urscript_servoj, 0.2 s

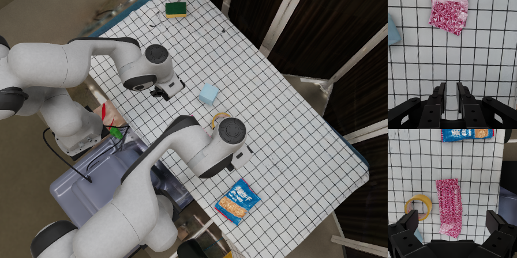R joints 0 -41 -1 -153 1 113 46, 335 -250 317, 2 2 -100, -100 2 -2, 85. L joints -9 -19 -17 -156 -8 138 27, 351 85 186, 0 0 -100, -100 3 0, 15. Camera 147 -318 1345, 16 17 -97, 75 -66 0
servoj([0.0078, -0.7182, -0.0164, -2.6741, 0.0095, 1.9794, 0.7970]) # right
rq_move(0) # right
servoj([-0.1548, -0.3231, -0.2998, -2.7178, -0.1430, 2.4039, 0.4758]) # left
rq_move(210) # left

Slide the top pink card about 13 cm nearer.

servoj([-0.1588, -0.2145, -0.3485, -2.7042, -0.1238, 2.4999, 0.4082]) # left
